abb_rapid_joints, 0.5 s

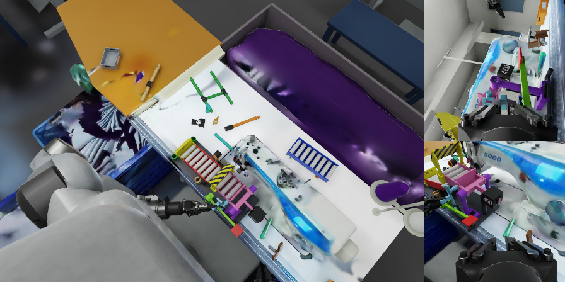R joints -14 -8 -98 132 37 15 20, 204 -196 124, 55 51 -66, 68 -74 0, 18. L joints 69 -49 43 -77 55 11 -68, 229 47 65, 73 -66 16, 0 -23 -97, 12. Camera 137 -34 1086, 24 25 -94, 73 -69 0
T_ROB_R: MoveAbsJ [-14.0,-7.9,-98.2,131.8,36.9,14.5,19.7], vmax, fine, tool0;
T_ROB_R: g_MoveTo 17.7;
T_ROB_L: MoveAbsJ [68.8,-49.2,42.9,-76.9,55.4,11.2,-68.5], vmax, fine, tool0;
T_ROB_L: g_MoveTo 11.5;

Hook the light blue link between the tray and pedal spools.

T_ROB_R: g_MoveTo 19.0;
T_ROB_L: MoveAbsJ [69.6,-44.7,42.8,-84.2,56.8,16.2,-63.1], vmax, fine, tool0;
T_ROB_L: g_MoveTo 0.0;
